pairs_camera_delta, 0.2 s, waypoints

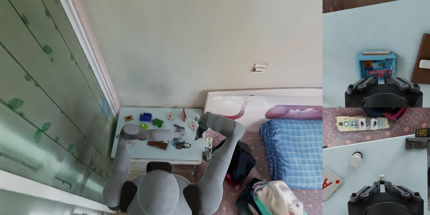R 289 261 1431, -15 64 75, -16 74 -66, 11. L 148 284 1462, 6 32 95, -99 -12 10, 13. Camera 1396, -2 -56 -83

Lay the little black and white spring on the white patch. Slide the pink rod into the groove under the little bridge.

R: position x=+0 y=+0 z=+0 grip=-11 | L: position x=+0 y=+0 z=+2 rotation rx=-0.2 ry=+0.0 rz=-0.1 grip=-13
